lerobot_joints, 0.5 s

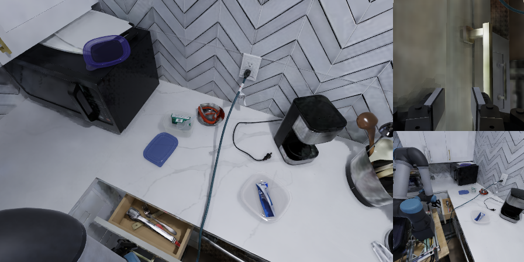R joints -115 -49 147 -184 -129 -198, 150 278 -91, 55 -30 -78, -82 0 -57, 26. Camera 157 12 827, 53 24 -81, 41 -91 0
{"j1.pos": -114.8, "j2.pos": -49.0, "j3.pos": 146.6, "j4.pos": -184.2, "j5.pos": -128.9, "j6.pos": -198.0, "grip.pos": 30}

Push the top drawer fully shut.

{"j1.pos": -117.4, "j2.pos": -44.8, "j3.pos": 145.5, "j4.pos": -190.7, "j5.pos": -132.1, "j6.pos": -201.6, "grip.pos": 30}
